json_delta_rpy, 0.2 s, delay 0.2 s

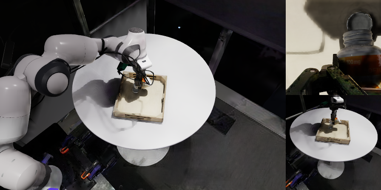R 691 32 75, -10 -18 -98, 87 47 -17, 56. Camera 198 -454 1017, 40 38 -84, 69 -72 0

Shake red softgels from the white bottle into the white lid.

{"arm": {"position": {"x": -3.4, "y": 2.5, "z": -2.0}, "rotation": {"roll": -1.2, "pitch": -3.2, "yaw": -3.8}, "grip": 0.17}}
